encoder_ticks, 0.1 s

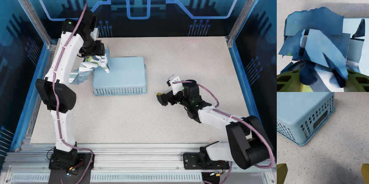R joints 21 75 26 17 -12 -7, 324 -142 101, 69 50 -52, 58 -82 -1, 93. L joints -13 119 132 -83 -1 -15, 444 201 233, 33 -4 -94, 1 -100 5, 46. Camera -171 -11 943, 50 1 -87, 0 -100 -1
2286,2900,2347,2239,1912,1971,93,1895,3406,3554,1099,2032,1880,46

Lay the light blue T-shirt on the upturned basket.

2286,2900,2347,2239,1912,1971,93,1844,3476,3589,1104,2010,1810,1
